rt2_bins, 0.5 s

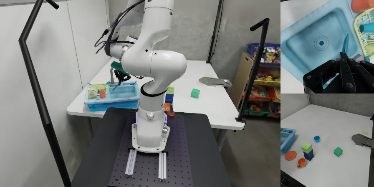R 427 251 168, 8 32 -94, 26 91 33, 2. Camera -662 -32 725, 86 11 -50, 13 -99 0

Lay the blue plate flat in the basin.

0 125 120 85 128 128 128 255
